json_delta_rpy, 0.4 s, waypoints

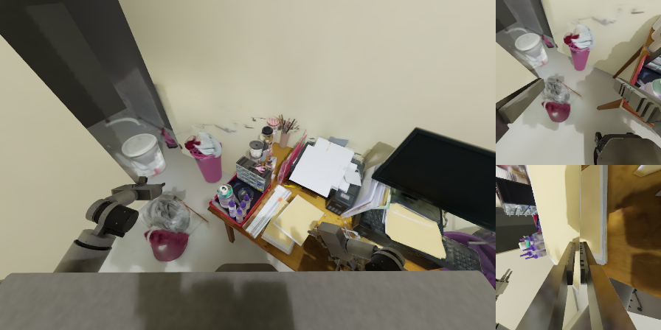R 329 -290 137, 48 52 -71, -49 -50 -71, 5. L 506 422 266, 74 1 -67, 1 -100 0, 78. Base. Camera 83 1 916, 64 -1 -77, 0 -100 1

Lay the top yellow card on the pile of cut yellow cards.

{"right": {"position": {"x": -96.5, "y": -110.1, "z": 30.6}, "rotation": {"roll": 0.2, "pitch": -0.3, "yaw": -25.5}, "grip": 0.00}}
